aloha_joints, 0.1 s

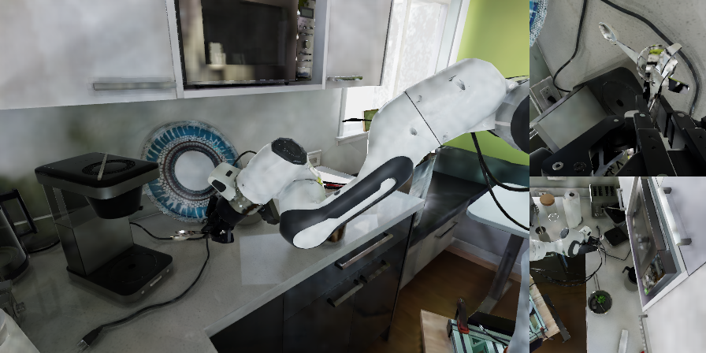R joints -1 9 4 -120 -34 170 -24, 720 56 173, 68 -6 -73, -60 53 -60, 14. Camera 323 539 561, 40 -84 -36, -90 -43 0
[-0.025, 0.150, 0.073, -2.087, -0.594, 2.965, -0.410, 0.16]

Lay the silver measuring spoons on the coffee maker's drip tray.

[0.011, 0.282, 0.054, -1.969, -0.674, 3.023, -0.400, 0.00]
